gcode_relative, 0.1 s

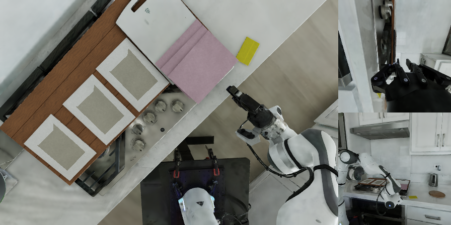R 581 -89 100, 70 71 -5, 3 5 100, 27. Camera 620 157 759, -16 -4 -99, -5 -100 4

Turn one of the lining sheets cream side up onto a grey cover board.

G91 G1 X1.6 Y2.5 Z-2.2 A0.3 B-0.1 C0.1 S27.2
